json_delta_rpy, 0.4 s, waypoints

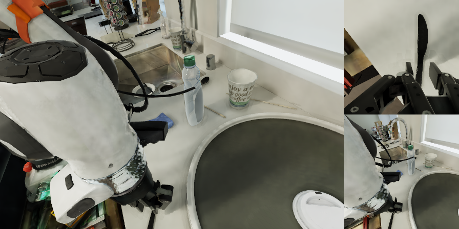R 228 -314 34, -1 0 -100, 84 -55 -1, 30. Camera 283 -482 415, 20 71 -67, 89 -41 -18

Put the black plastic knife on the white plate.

{"arm": {"position": {"x": 2.5, "y": -5.2, "z": -30.3}, "rotation": {"roll": -0.3, "pitch": -0.4, "yaw": 0.9}}}
